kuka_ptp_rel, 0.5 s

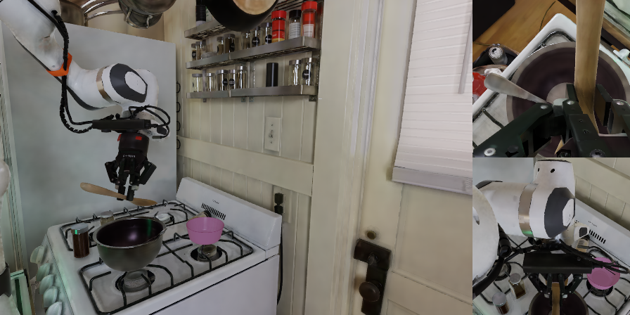R joints 20 -20 -1 -147 -13 102 -17, 300 45 237, -31 -32 -89, -65 76 -5, 21. Camera 77 -646 463, 64 75 -18, 76 -64 2

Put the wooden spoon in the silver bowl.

PTP_REL {A1 -0.27, A2 3.44, A3 -0.39, A4 -6.30, A5 -6.97, A6 4.41, A7 -4.95}
GRIP(0.0)
